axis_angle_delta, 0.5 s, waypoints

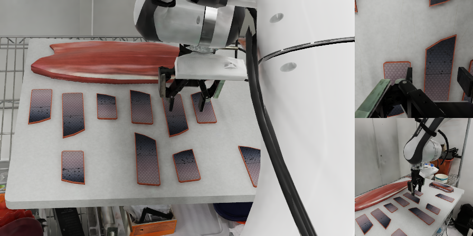R 684 -27 75, 1 2 -100, -3 100 2, 64. Camera -126 180 744, 74 -18 -64, -13 -98 13

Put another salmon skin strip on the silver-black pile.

position: 0.7 1.3 -3.8; rotation: -0.83 0.48 -0.29 1.7; gripper: 6.4
